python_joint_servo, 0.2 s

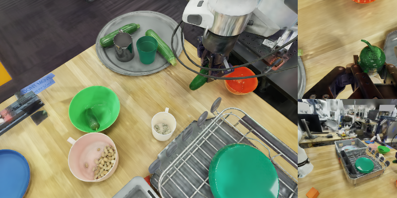R joints -2 3 7 -154 15 160 7, 418 39 148, 3 10 -99, 30 95 10, 32. Camera 746 182 626, -28 -35 -90, -78 62 0
arm.servo_j([-0.029, 0.058, 0.114, -2.694, 0.269, 2.795, 0.115])
arm.gripper.move(0.032)

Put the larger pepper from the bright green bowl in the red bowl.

arm.servo_j([0.011, -0.134, 0.206, -2.957, 0.131, 2.920, 0.449])
arm.gripper.move(0.000)
